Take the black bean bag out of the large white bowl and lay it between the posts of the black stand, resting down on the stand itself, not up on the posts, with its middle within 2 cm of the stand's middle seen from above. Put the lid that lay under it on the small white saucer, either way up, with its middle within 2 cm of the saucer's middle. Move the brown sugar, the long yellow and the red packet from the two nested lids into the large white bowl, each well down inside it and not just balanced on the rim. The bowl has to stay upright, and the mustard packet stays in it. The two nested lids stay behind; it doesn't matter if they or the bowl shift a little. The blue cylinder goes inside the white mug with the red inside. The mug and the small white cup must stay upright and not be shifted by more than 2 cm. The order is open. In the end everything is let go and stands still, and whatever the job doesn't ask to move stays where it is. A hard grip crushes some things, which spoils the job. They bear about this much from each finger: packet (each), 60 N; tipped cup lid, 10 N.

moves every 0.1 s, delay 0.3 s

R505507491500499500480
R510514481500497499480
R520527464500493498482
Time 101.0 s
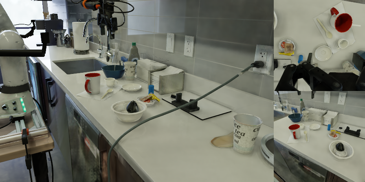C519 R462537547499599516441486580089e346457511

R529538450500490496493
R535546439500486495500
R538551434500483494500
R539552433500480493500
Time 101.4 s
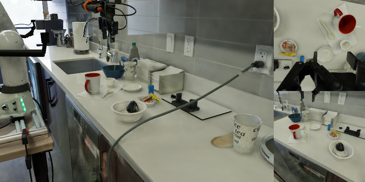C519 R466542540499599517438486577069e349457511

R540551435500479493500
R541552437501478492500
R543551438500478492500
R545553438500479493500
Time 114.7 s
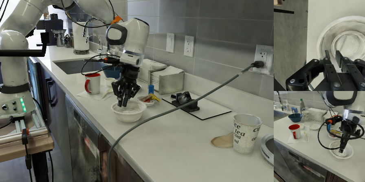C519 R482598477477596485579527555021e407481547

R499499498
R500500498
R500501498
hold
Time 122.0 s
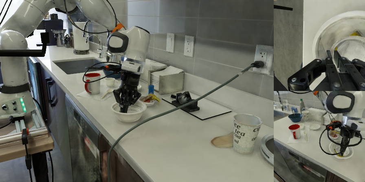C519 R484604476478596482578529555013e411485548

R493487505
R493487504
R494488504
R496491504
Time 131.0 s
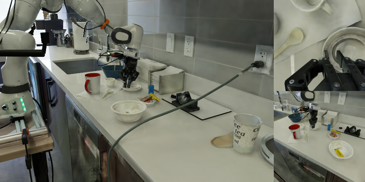C519 R485607575483598487580521556027e392484571

R535476420525508492521
R538487419527509490512
R538495424527508490500
R540500430525507490500
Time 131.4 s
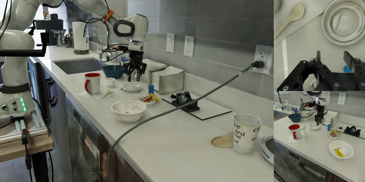C519 R497595556490599503584507553066e395479560

R536506445520505492500
R533510458514503494500
R523518480508501497500
R515526497504499500500
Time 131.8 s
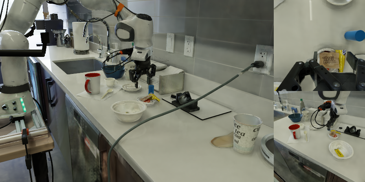C519 R508595530503596529588483544068e404478546

R508522508
R505515510
R505507507
R505501504
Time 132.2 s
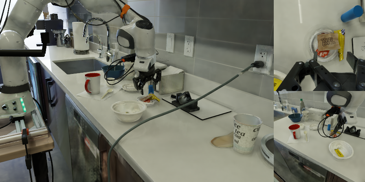C519 R513600523508593536588477541068e410481540

R504499502
R503499502
R502500501
hold
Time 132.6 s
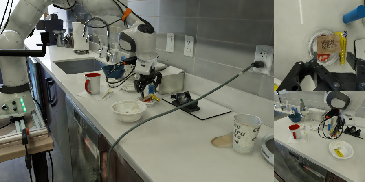C519 R514602524507593536588477542068e411483541

hold
hold
hold
hold
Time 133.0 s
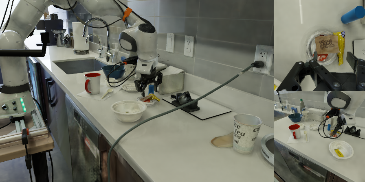C519 R514602525506593536588478542068e412483541

hold
hold
hold
R496506509
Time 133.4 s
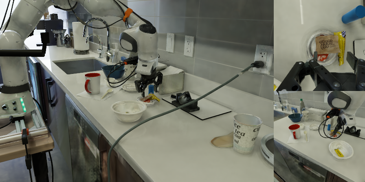C519 R514602524506593536588478542068e412484541

R493513517500499500500
R493518517
R493522513
R495522507
R497520501
R498514499498499498500
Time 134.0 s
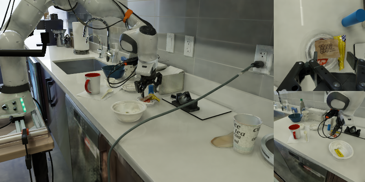C519 R513605529504593537588479542068e413485542

R499509499499499497500
R500505499499498497500
R501503500499498497500
R501503500499498497500
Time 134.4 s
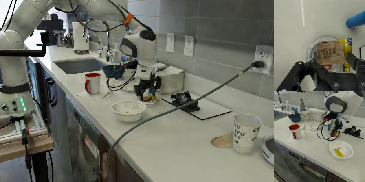C519 R512609529503593537589480542068e414487543

R501503500499499497500
R500502500499499497500
R498502500
R497500500
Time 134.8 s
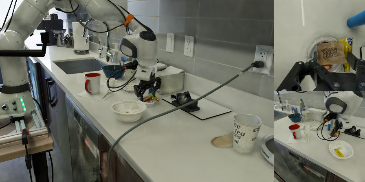C519 R513610529504593536588480543068e414487543

R497499500
R497498501
R497498501
R498498501
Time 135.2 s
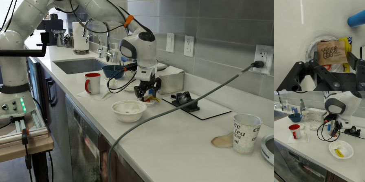C519 R513611529505593536587478543068e414487543

R499498501
R500498500
R501498500
hold
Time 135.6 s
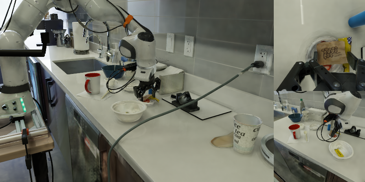C519 R512611529505593536588478543068e414486543

hold
hold
hold
hold
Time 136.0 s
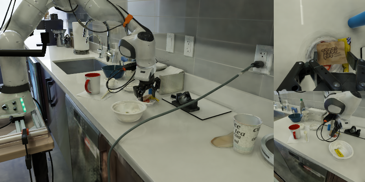C519 R512610529506593536588478543068e413486543

R500500500500500500460
R500500500500500500460
R500500500500500500460
R500500500500500500460
R500501500500500501460
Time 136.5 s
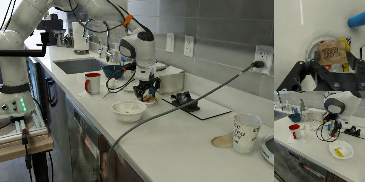C519 R512610529506593536588478543058e413486543

R500501500500500501460
hold
hold
hold
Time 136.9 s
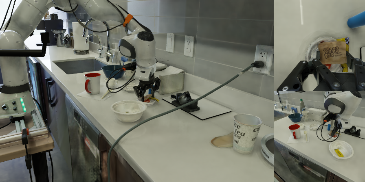C519 R512610529506593536587478543057e413485542

hold
R500488499
R499474498
R491461482499500502490
R482452466498500504490
R470458445496500506490
R459468432495500509490
R452483425495500511490
R450493423494500511490
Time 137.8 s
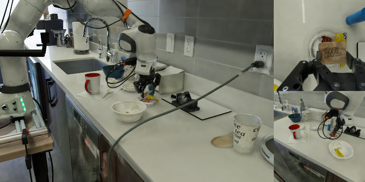C519 R511600520504594533587481545057e411482539

R455499430495499510490
R460502438495498508490
R471505458497498506490
R480508473498498504490
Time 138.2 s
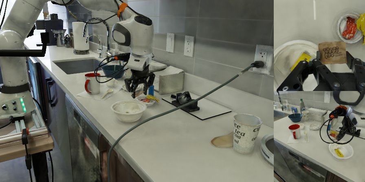C519 R498596496494596527589493545057e408478533

R488507488499498503490
R493505496499498502490
R496503499
R497502499
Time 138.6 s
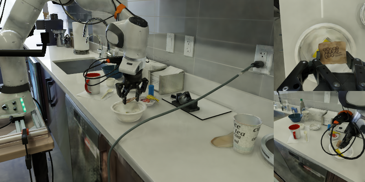C519 R491598485491596525589497546057e409478530

R497502499
R497502499
R498501499
R498501499
hold
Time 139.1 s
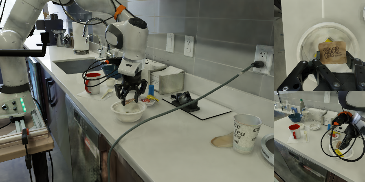C519 R490598484490596525589497546057e409479530

hold
hold
hold
hold
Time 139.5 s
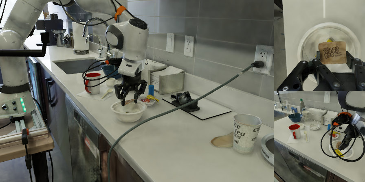C519 R490599484489596524588498547057e410479530

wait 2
R501510500
R501521500
R501529500
R503535500
R506533500
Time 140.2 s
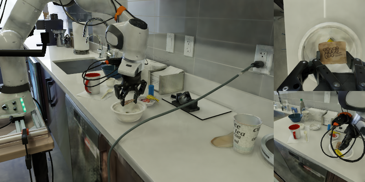C519 R489600484488596524588499548057e411480531

R507529499
R508519499500501497490
R509511499500502497490
R510505499501502496514
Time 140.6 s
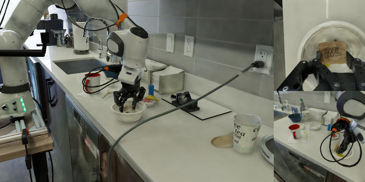C519 R487608484485596523587502548057e413483532

R511503500501502496507
R511502500501502496507
R510503500501502496500
R508503500501501497500
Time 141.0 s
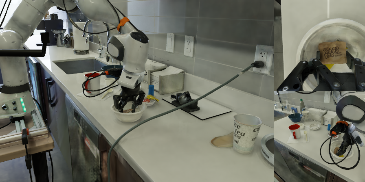C519 R487610484485596523587502549063e415485532

R504502500
R502500500
hold
hold
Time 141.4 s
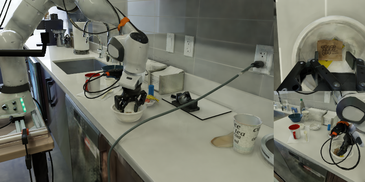C519 R489611484488596524588499547064e415485531

hold
R500487501
R500475501
R509459511501500500460
R516446520501499501460
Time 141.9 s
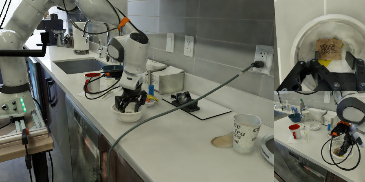C519 R490611484489596524588499547064e415484530

R529448536503498503463
R540457549504498504474
R549474555505497505484
R553490557505496505494
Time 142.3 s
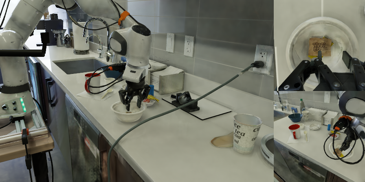C519 R497600488492596526587494549041e413483530

R557505554505496505500
R559514551505496506500
R551524541504497506500
R543530533502498506500
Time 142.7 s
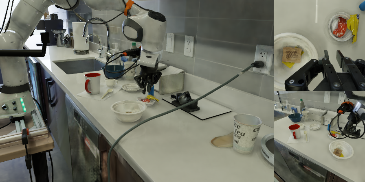C519 R513591507491594532584490553025e416487531

R527534518501499505500
R514534508500500505500
R505524502500501505500
R501513500499501504500
